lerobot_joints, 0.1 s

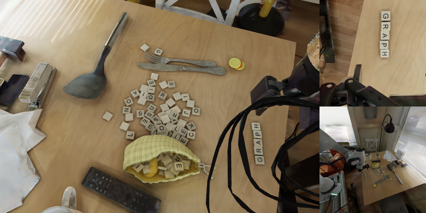R joints 20 -6 -21 -156 -5 151 95, 399 2 126, 0 0 -100, 100 0 0, 88. Camera 620 214 539, 4 -45 -89, -100 -7 -1
{"j1.pos": 20.5, "j2.pos": -5.9, "j3.pos": -20.9, "j4.pos": -156.4, "j5.pos": -5.0, "j6.pos": 150.8, "j7.pos": 94.7, "grip.pos": 100}

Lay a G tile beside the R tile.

{"j1.pos": 20.6, "j2.pos": -5.6, "j3.pos": -20.8, "j4.pos": -156.1, "j5.pos": -4.8, "j6.pos": 150.8, "j7.pos": 94.6, "grip.pos": 100}
